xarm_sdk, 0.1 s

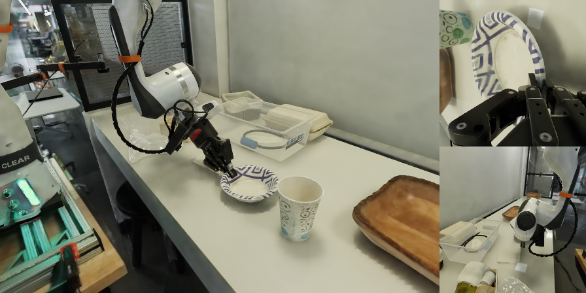R 438 -259 32, 7 -74 -66, -6 66 -75, 10. Camera 36 -701 428, 57 68 -46, 75 -66 -6
arm.set_servo_cartesian([438.4, -258.9, 31.9, -131.7, 0.3, -174.7])
arm.set_gripper_position(97)

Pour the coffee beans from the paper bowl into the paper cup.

arm.set_servo_cartesian([438.0, -259.0, 31.7, -131.8, 0.2, -174.7])
arm.set_gripper_position(112)
